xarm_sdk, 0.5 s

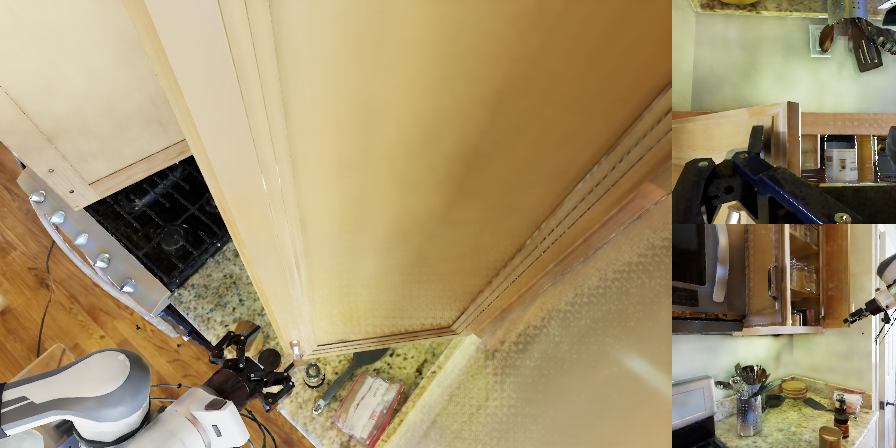R 528 -189 527, 87 8 -48, -9 100 0, 89. Camera 463 -385 1361, 34 31 -89, 68 -73 1
arm.set_servo_cartesian([528.3, -189.0, 526.6, 179.9, 61.3, -175.2])
arm.set_gripper_position(849)

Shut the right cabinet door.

arm.set_servo_cartesian([579.1, -135.7, 524.3, 180.3, 61.9, -173.5])
arm.set_gripper_position(846)
